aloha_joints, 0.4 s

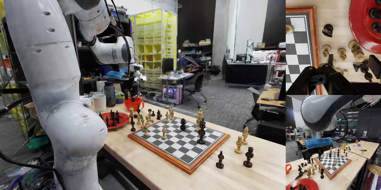R joints 2 -8 34 -130 3 126 35, 413 299 173, 3 -1 -100, 3 100 -1, 59. Camera -100 -405 431, 64 73 -26, 75 -66 -3
[0.029, -0.135, 0.594, -2.270, 0.052, 2.201, 0.619, 0.71]

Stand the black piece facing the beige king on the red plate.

[-0.094, -0.110, 0.418, -2.249, 0.055, 2.173, 0.293, 0.71]
